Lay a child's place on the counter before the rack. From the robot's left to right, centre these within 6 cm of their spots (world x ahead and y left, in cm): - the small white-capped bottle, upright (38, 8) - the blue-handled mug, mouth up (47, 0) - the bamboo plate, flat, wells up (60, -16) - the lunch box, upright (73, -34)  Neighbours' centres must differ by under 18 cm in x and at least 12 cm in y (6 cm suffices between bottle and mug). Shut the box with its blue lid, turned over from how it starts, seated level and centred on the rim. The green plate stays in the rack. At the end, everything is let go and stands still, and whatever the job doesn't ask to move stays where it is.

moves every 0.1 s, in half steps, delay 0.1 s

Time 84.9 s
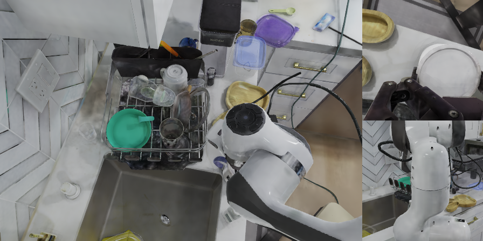C564 R546687300518598501508500400082e609573220

R500500500498500499506
R500500500498500499506
hold
hold
hold
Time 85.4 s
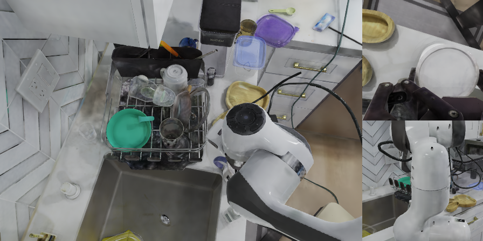C564 R546687300518598502508500400088e610572220

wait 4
R496502501498500512500
R494504500497500524500
R490504499497500543500
R492504498496498558500
R498502493498498565500
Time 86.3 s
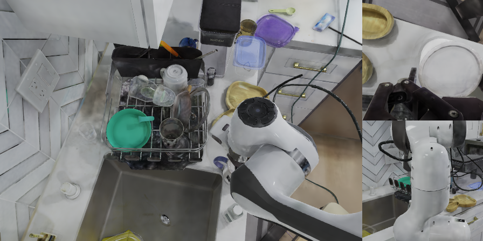C564 R544688301506600498506498400088e611572219

R501498490501498568500
R501498490503500568500
R500498487504500566500
R502500488504500566500
R501502490504500566500
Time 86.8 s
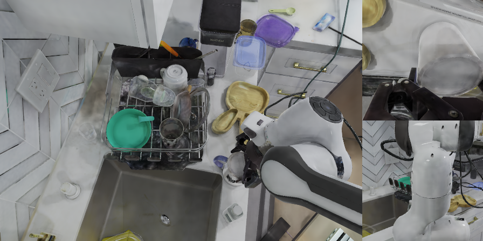C564 R542688301464593494507496400088e620572215

R500504494504500566500
R501506496505502564500
R501508496503502562500
R502508494501502563500
R501510498501500563500
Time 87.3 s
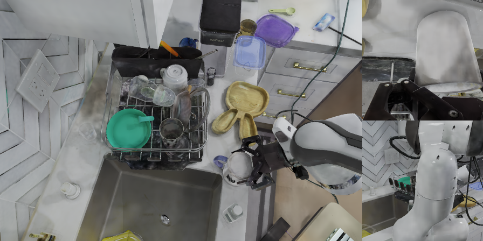C564 R541688300428569493508497400088e626573219

R501516503501502561500
R501524504502502559500
R501530504501502557500
R500534506502502553500
R501538511501502551500
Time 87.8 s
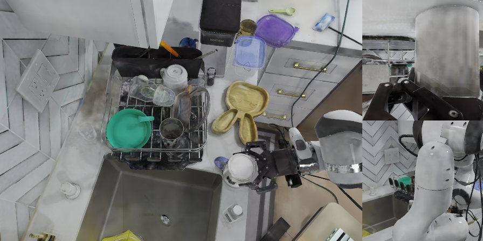C564 R540686298405530491508498400088e620574230

R501540515502502540500
R505544516503502530500
R507540517503504516500
R507530517504504508500
R504518514
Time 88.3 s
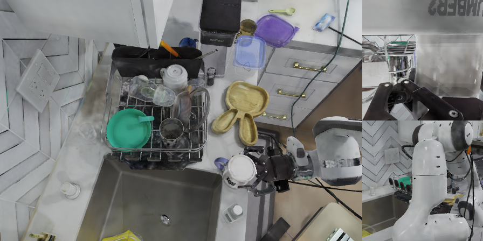C564 R540689298401507490509498400088e602580247

R505508512
R505506510
R506506508
R504508506
R503508503
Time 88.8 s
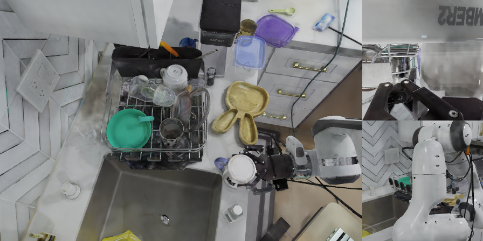C564 R540690300401506491509500400088e600582249

R502506501
R501504498
hold
hold
hold
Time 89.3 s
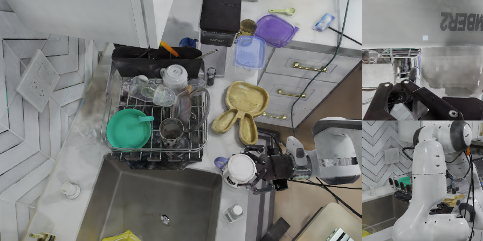C564 R540691300400506492508500400088e599582250

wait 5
R500498500500500500460
R500498500500500500460
R500498500500500500460
R500498500500500500460
R500498500500500500460
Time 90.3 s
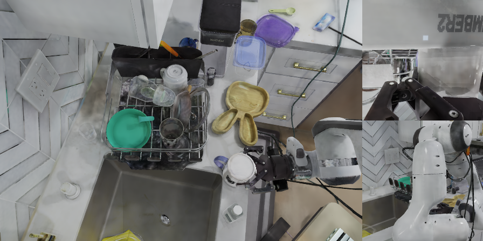C564 R540691300400506492508500400080e600582250

R500498500500500500460
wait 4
R500478500
R500456500
R498440499482500498490
R499426496463500499490
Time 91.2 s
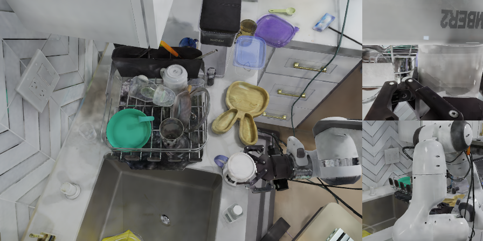C564 R540690300400506493507500400080e601581248

R500434494435500500490
R501446492412500499490
R503462490398500499490
R503472490392498497490
R504476493387498498490
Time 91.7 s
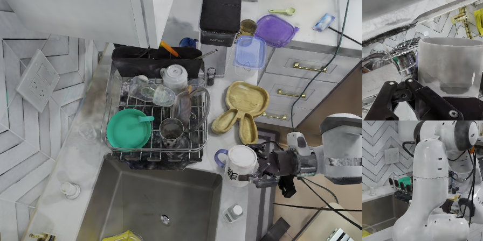C564 R540681301400503493505457410080e608577242

R504472495387498498490
R506474496383500498490
R506474496381500498490
R506478496379500497490
R505480497379500497490
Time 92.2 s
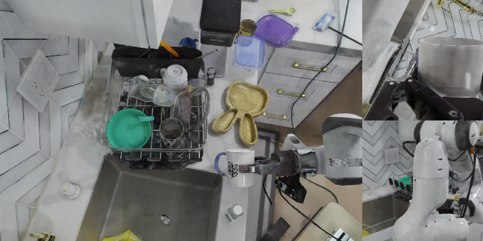C564 R540680300400502493501408461080e609577241

R504482499377500496490
R503482499377498496490
R502484501377498496490
R500488500377498496490
R497494503379498497490
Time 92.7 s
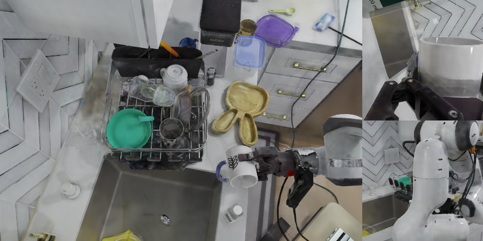C564 R540679300400501493496407536080e609577241

R496502505380496500490
R496510507382496500490
R494518511382496500490
R493522515391496501490
R490520518399496501490
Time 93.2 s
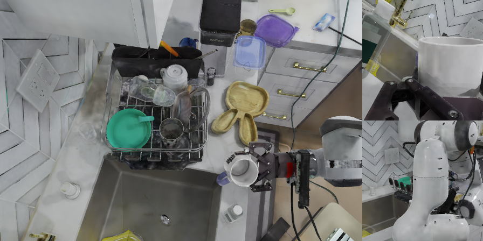C564 R539680299400499493495454588080e607578244

R492520518417496503490
R493522517434496502490
R495530515455496502490
R498536514470496503490
R498538514480496504490
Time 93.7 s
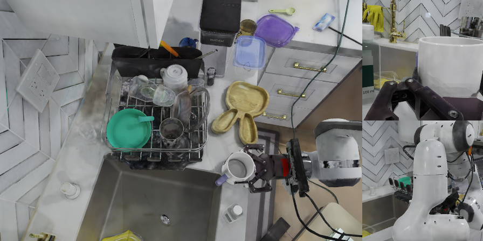C564 R538685300400497494494493600080e602581249

R498540512486498504490
R498528512488498505490
R498516512490498505490
R499506510494496506490
R499498510494498506490
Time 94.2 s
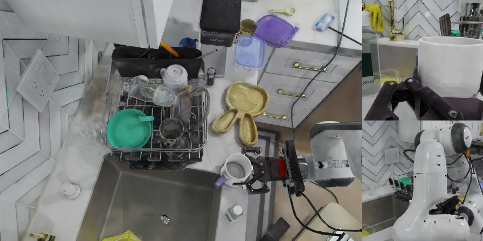C564 R538691300400497494494498600080e597585254

R499496510494498504490
R499496508494498504490
R499498508494498504490
R500500506495498503490
R499502504
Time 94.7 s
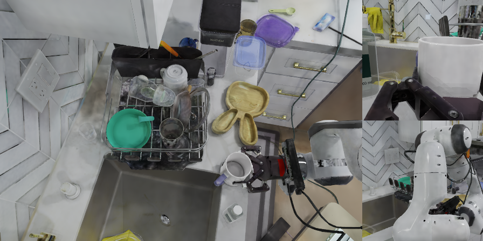C564 R538690301400495493493499600080e596586256

hold
hold
hold
hold
hold
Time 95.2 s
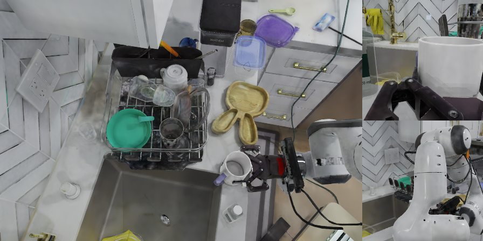C564 R538691302400494493493500600080e595587257

R501498498500500500514
R501498498500500500508
R501498498500500500508
hold
hold
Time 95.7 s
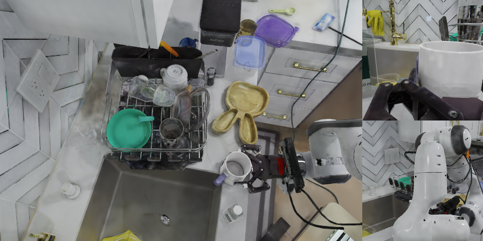C564 R538690301400493493492500600088e595587257

R502504501
R502504501
R502504501
R503504499
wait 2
R513502500
R525502500
R535500501
R545500498
R562492497
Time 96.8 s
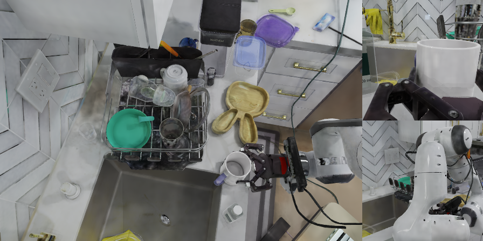C564 R541691303400495494494500600088e597587257

R575484495
R583466497501500496500
R585450498501504490500
R566436498501508484500
R546428494500512479500
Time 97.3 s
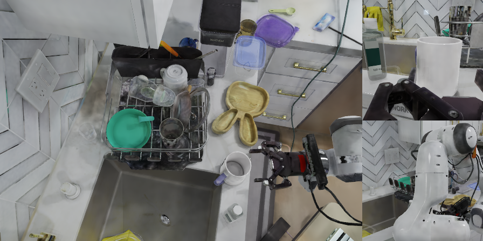C564 R555689304400500496496501600088e604584254

R529422488501512477500
R519418481501512477500
R513422479502512480500
R511428478504510482500
R503448478503506490500
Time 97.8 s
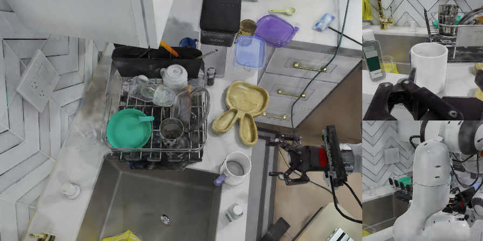C564 R563679306402517505505501600088e624574230

R498468479
R498490480
R497504484
R498510487499496496500
R498506493
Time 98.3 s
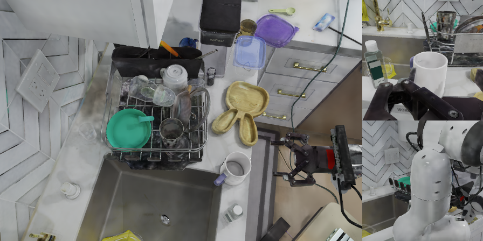C564 R563673304402519508508500600088e635574216

hold
hold
hold
hold
hold
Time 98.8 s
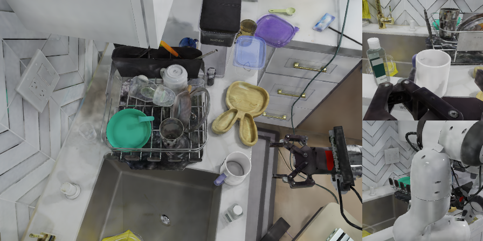C564 R563674303402521507507500600088e634574216

hold
hold
hold
hold
hold
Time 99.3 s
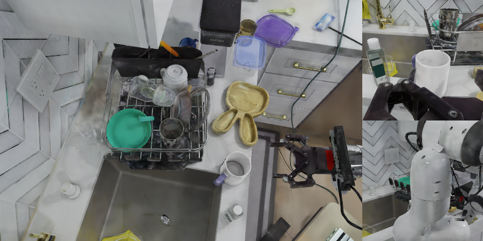C564 R563674304402521507507500600088e634574216

hold
hold
hold
hold
hold
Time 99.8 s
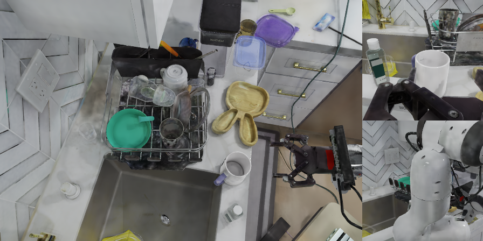C564 R563673304402521507507500600088e634574216

done
